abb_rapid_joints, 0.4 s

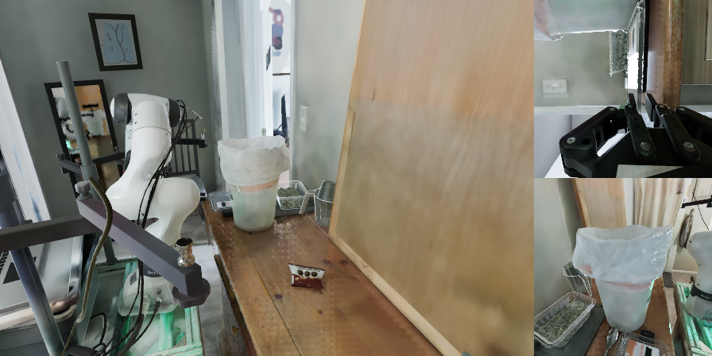R joints 84 38 19 -121 -73 75 73, 167 439 30, 97 -22 -5, -5 1 -100, 19. Camera 77 -878 635, 26 89 -37, 96 -28 0
MoveAbsJ [83.8,38.3,19.3,-121.2,-73.0,75.1,73.0], vmax, fine, tool0;
g_MoveTo 19.2;

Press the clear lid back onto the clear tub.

MoveAbsJ [83.2,37.4,18.8,-123.1,-75.5,76.8,73.5], vmax, fine, tool0;
g_MoveTo 20.2;
